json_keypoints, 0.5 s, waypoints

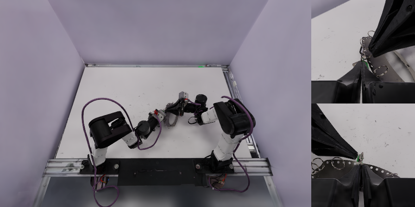R 307 -70 95, 14 99 -7, 99 -15 -4, 2. L 292 -29 92, 81 -58 -1, -58 -80 -19, 2. Camera -110 11 854, 52 -1 -86, -1 -100 0
{"right": {"points": [289.6, -188.7, 103.4, 295.8, -68.6, 95.1, 317.5, -71.8, 94.3]}, "left": {"points": [194.7, 40.7, 92.8, 285.7, -38.3, 89.9, 298.4, -20.5, 94.0]}}

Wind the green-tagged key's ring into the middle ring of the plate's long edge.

{"right": {"points": [291.4, -189.6, 106.2, 298.8, -69.7, 99.1, 318.6, -72.6, 98.9]}, "left": {"points": [189.8, 34.5, 97.3, 286.3, -37.4, 102.5, 296.6, -20.6, 105.6]}}
